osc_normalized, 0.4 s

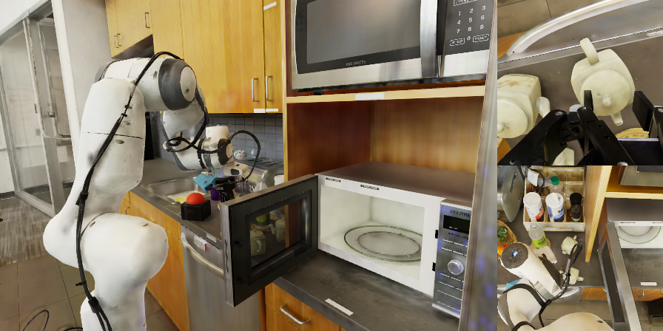R 557 225 96, 11 -5 -99, 44 90 1, 44. Camera -231 -559 504, 74 65 -19, 65 -76 -4

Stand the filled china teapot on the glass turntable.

[-0.103, 0.175, 0.018, -0.171, -0.366, 0.014, -1.00]
